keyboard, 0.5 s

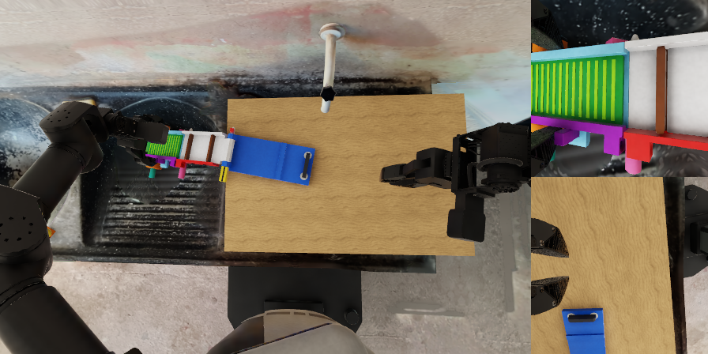R 209 730 78, -41 91 -4, -90 -39 19, 24. L -401 941 214, 17 99 -3, -19 1 -98, 87. Camera 890, -9 99 12, 100 9 0

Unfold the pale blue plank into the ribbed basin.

L> d2 f5 s1 x40
